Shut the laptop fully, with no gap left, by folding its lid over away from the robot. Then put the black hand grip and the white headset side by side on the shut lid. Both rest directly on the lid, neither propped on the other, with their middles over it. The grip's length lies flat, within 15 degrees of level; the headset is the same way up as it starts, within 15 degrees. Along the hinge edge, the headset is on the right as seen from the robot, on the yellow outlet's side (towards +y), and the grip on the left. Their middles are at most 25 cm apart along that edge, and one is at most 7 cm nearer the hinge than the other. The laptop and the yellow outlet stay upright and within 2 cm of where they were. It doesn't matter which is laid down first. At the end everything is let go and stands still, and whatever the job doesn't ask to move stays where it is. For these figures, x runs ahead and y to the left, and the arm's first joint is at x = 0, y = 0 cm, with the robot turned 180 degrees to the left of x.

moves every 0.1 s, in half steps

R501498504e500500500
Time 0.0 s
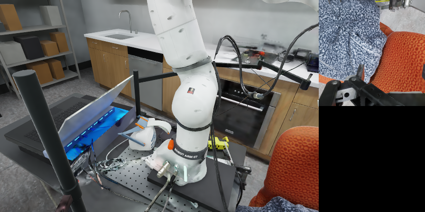C532 R609600332504596526515474595088e513487372

R508496517500494500500e497500500
R517490537500488500500e494502499
R527482565499478498500e490502498
R534474590500470497500e485504497
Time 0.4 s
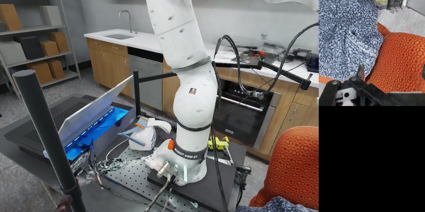C532 R612600337502597526509474596088e513487371

R537464616499462496500e476504496
R535454642501456494500e469506494
R528444665501450494500e466508489
R516438685502444496500e462508485
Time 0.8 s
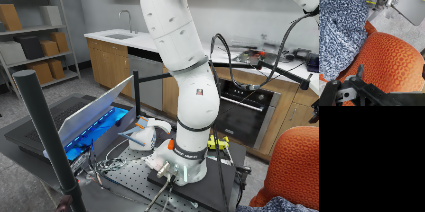C532 R618595358498597525485475596088e510488370

R501434702502438496500e461510477
R481432716501434494500e461512470
R458432724501430494500e461514462
R430430729501426494500e462516453
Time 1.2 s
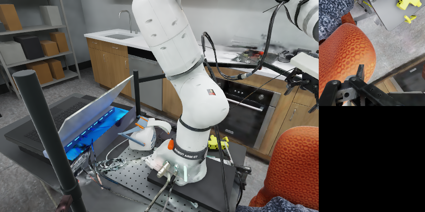C532 R616587392492597522451477584088e506489365

R399428728502424493500e465516444
R370426721502422493500e468518435
R340426706502420493500e475520428
R312426688501418494500e484522420
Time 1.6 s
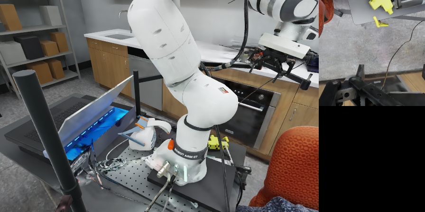C532 R600580423487597519423479560088e503491358

R289428665501416494500e496524413
R269430638501414492500e508526408
R254432606501414492500e520528407
R245434572501416492500e530528406
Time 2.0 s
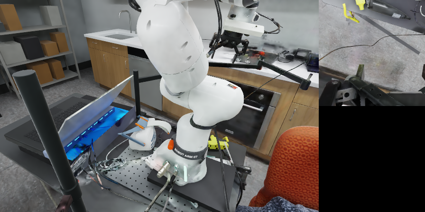C532 R561570450484598511402483512088e505495343

R241438539502418493500e541530408
R245440505504418492500e555532412
R253444474504420492500e566532416
R265448445504422492500e575532424
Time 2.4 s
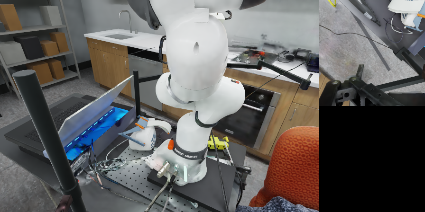C532 R521562452486599505406488467088e514499331

R282452421504426492500e582532433
R303456402504428492500e586532444
R323460389504432492500e589530454
R346464380505438493500e589528464
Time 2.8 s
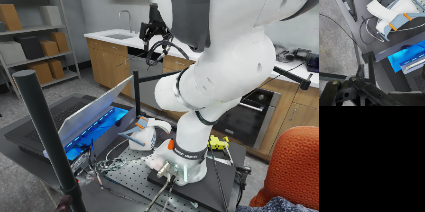C532 R490557439489599502426494433088e527503322

R368468375505442493500e587528474
R391472375503448495500e582526480
R410474380503452495500e575524488
R429478390503460495500e566520493
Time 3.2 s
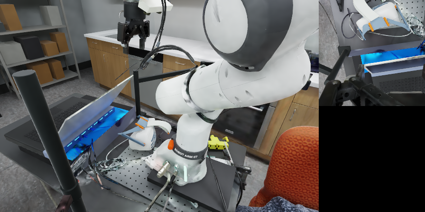C532 R474554423492600502446498416088e539507319

R445480403502466496500e557518498
R459484417500472497500e546514499
R470486434500480497500e534510501
R481488454499488498500e521508501
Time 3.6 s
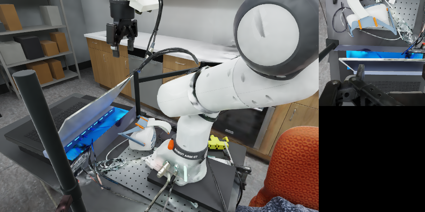C532 R467553410493600503462500407088e548509319

R490488472e509504498
R496490483
R497490487
R497490490
R497490490
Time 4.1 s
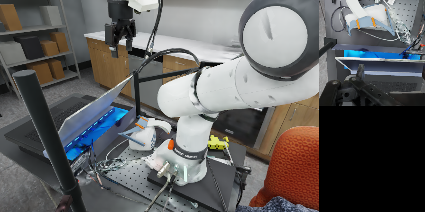C532 R466553408494600503465500406088e549509319

R497490490
R498492491
R498494494
hold
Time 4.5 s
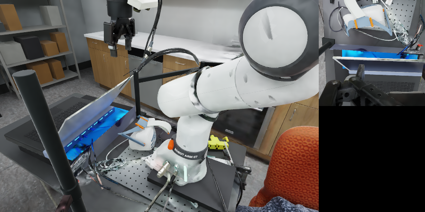C532 R466552407493600502465500406088e549509319

hold
hold
hold
hold
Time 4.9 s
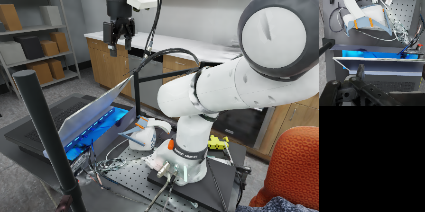C532 R466551406494600502464500407088e549509319

hold
hold
hold
R502530499502500499460
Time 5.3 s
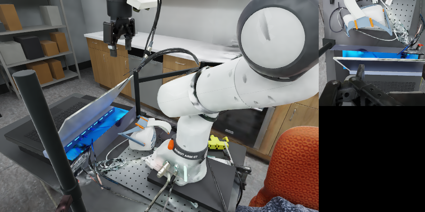C532 R466551407494600502464500407088e548509319

R503560497500500497460
R503566497500500497460
R506584501502502499460e494524474
R504594502503502500460e493528469
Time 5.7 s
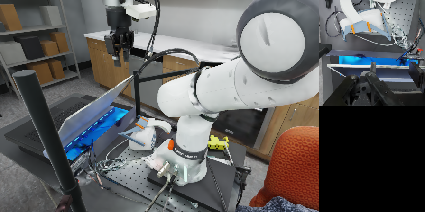C532 R466558405497600500464498407055e548510319

R507604505504502499460
R509586508506502501460
R509588508506500501466
R506590508506500501477
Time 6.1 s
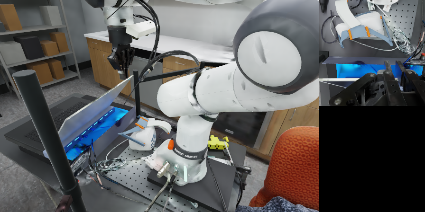C532 R466572404499600498461498408009e546512316

R505602506504498499487
R505584506e495518481
R489582512e482502494
R472580523504498502500
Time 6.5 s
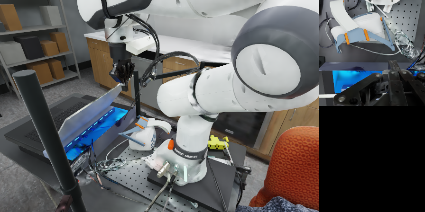C532 R466584403501600498460499408001e544512315

R475564526504496502500
R460542533
R441520538
R417488544501494502500
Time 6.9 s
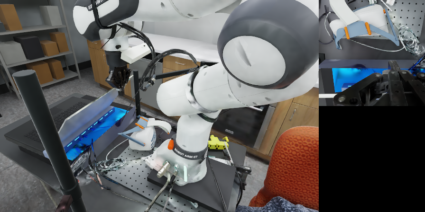C532 R460589407501600500459500409001e539509317

R401464546
R395454549
R394454550
R386456553
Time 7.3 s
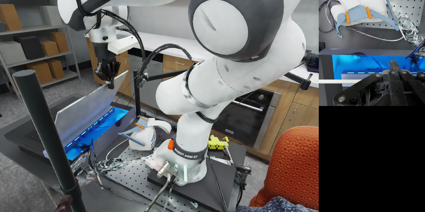C532 R451584411502600499461500408001e531502323

R403466545
R400472545
R397476547
R387476550
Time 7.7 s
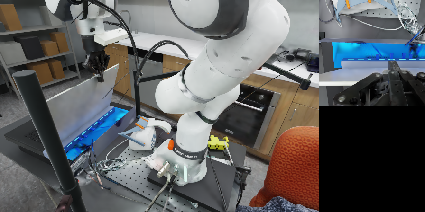C532 R439578416502600499461500408001e523496333

R401482544
R397488547502498506500
R391492550502498506500
R383494553504498505500
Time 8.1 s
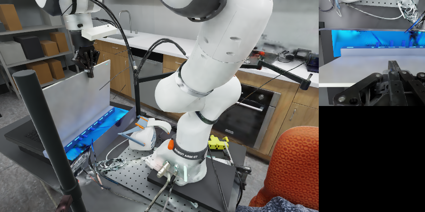C532 R430576420502600498461500408001e518492342

R398496546502498506500
R396502546502498509500
R392506548500498513500
R385510552501498514500
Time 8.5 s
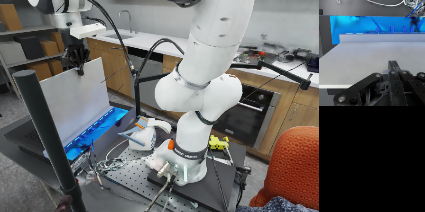C532 R417576425501600499461499408001e512489357

R401510544500498513500
R399516543499498514500
R394522544500498516500
R386528546499500518500
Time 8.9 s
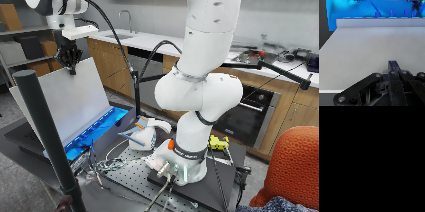C532 R406578431498600498461498408001e510488372

R401526539498500517500
R402534538497498518500
R399542538497498518500
R392552535498498520500
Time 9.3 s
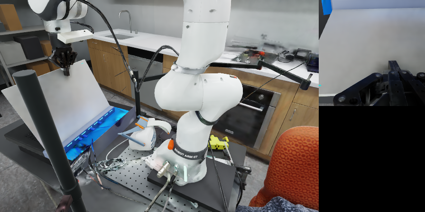C532 R397581436493600497460495409001e508490387

R406548524497498515500
R408558520497498515500
R408566520497498515500
R407576521498498517500
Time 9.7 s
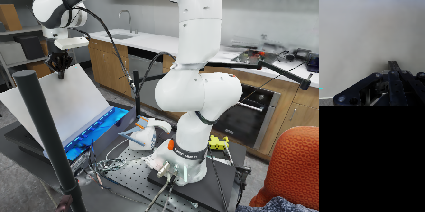C532 R386588441486599495460489409001e505495402

R420566516500496513500
R425574512500496513500
R428582512500498513500
R426594513500498513500
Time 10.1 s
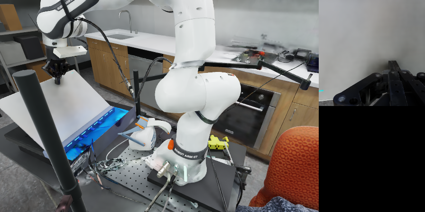C532 R378596444480598493460485410001e501501411

R437582507502498512500
R443590505500496510500
R446596503502496512500
R446604503502496512500
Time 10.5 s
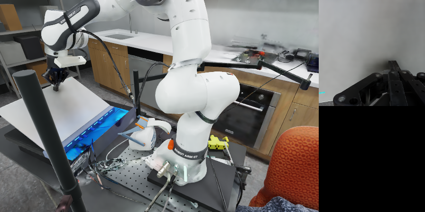C532 R372605447475596491460481410001e497506417

R455590498502496509500
R461596496503496507500
R467596494505496506500
R470596491504496505500
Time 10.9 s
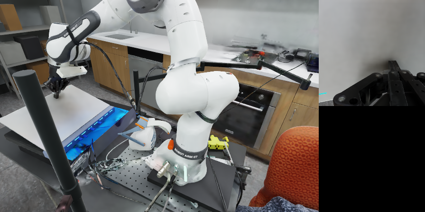C532 R368618449470595490460478411001e493513422

R476592489504496505500
R479574486505496503500
R483566485506496501500
R485556484507496499500
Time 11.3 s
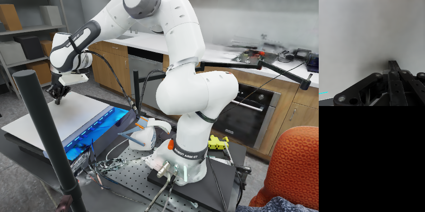C532 R366626449468594489460477411001e491517425

R486552483507494499500
R486548483507494499500
R487546484506494501500
R487546484506494501500
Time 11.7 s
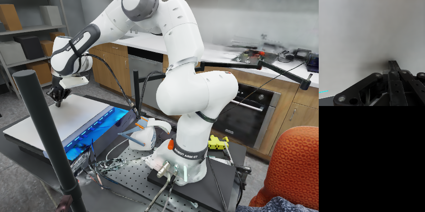C532 R366629449469594489460477411001e490519426

R489546483507494499500
R489546483507494499500
R488538482507494499500
R491536482507494499500
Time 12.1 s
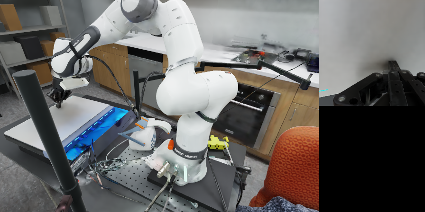C532 R366631450468594490460477411001e489520426

R491536482507494499500
R491536482507494499500
R492536481507494499500
R492536481507494499500
R492536481507494499500
R496536480
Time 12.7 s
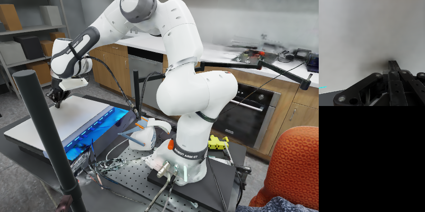C532 R365631450467594491461478411001e488520426

R499536480
R501536482
R502536480
R515506480503496495500
R529476479505496491500
R549434478509496485500
R571392476511496481500
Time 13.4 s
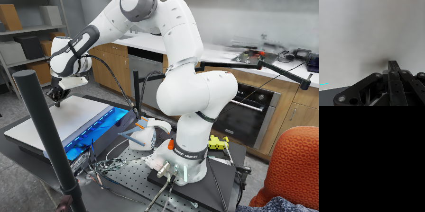C532 R366628450469595492461480410001e490517424

R601372470512498477540
R628370464514496473540
R612414466512496477540
R615450464512496480540
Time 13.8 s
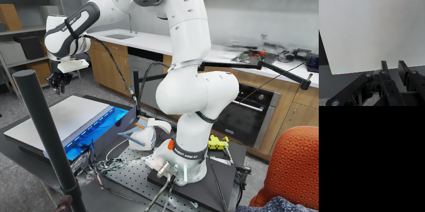C532 R376609449477597497458488410028e497505414

R615478464511494481540
R624490462509494480540
R603494468509492482538
R604494467510492484529
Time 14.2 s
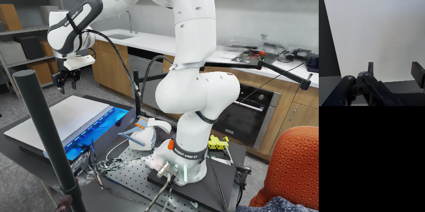C532 R388607447484599501457494410067e502498405

R609496466510492484519
R620500464511492481509
R603500468510492484500
R607500470510492484500
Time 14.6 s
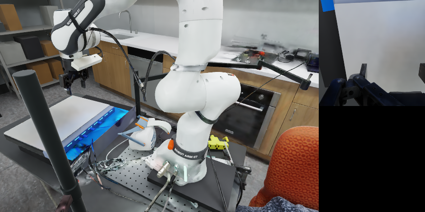C532 R400606444490599503458499409081e506493396

R611500469510494484500
R621500469510494484500
R602500474509494485500
R606498476510494487500
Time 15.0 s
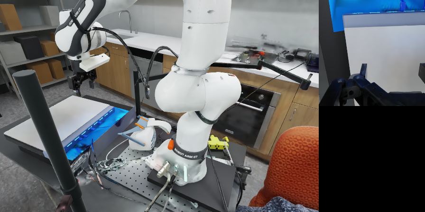C532 R412606441495600505458503409080e509489385

R610500478509494485500
R622500479507494487500
R604500485507494489500
R605498487507494489500
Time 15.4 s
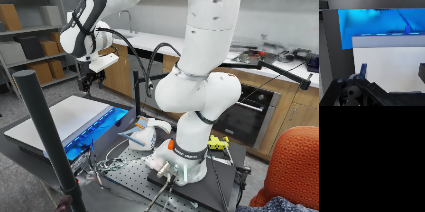C532 R424607439499600507458506409080e512488373

R608498485505494491500
R616498481504494492500
R596496482502494493500
R599496482502496496500
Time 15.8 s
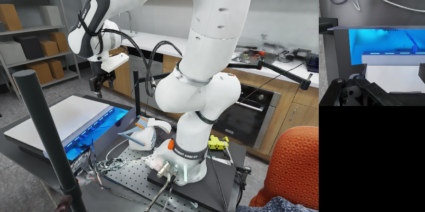C532 R437606439502600507458507410080e515488363

R602496480499496496500
R612498479497496497500
R593498481499494498500
R593498481497494500500
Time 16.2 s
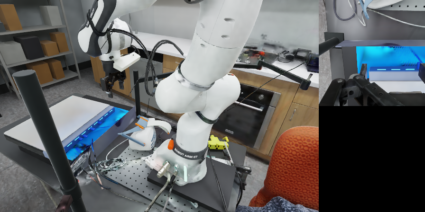C532 R449606439503600505457506410080e519488355

R597500481496494501500
R606500481493496501500
R586500482494496502500
R587500481494496502500
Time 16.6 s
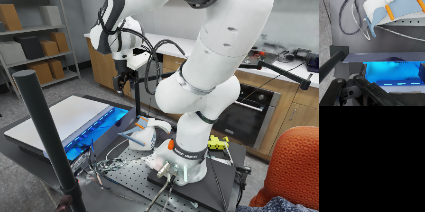C532 R462606439503600501456503410080e523490349

R590502478494494502500
R600502478493494503500
R582502480495494504500
R582502480494496505500
